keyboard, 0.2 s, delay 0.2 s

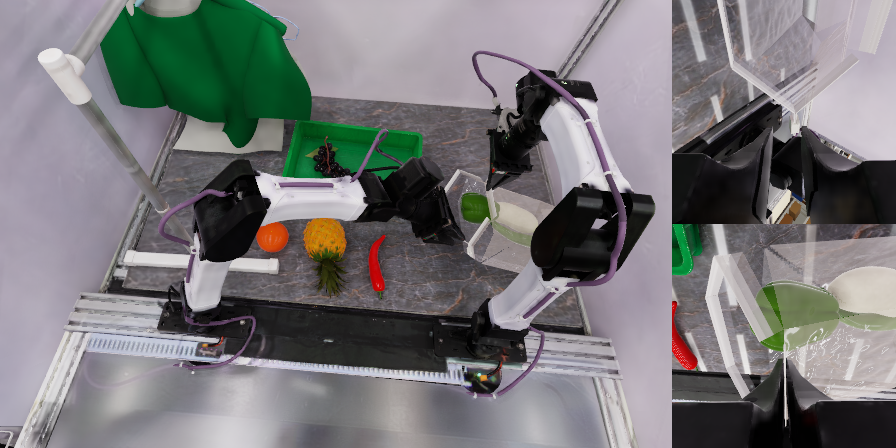R 357 644 470, -6 98 18, 100 8 -6, 1. L 263 667 348, 79 60 10, 60 -80 0, 20. Camera 837, 2 87 49, 100 -2 0

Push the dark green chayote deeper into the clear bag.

R> x1 L> d12 f9 w28 i1 q1
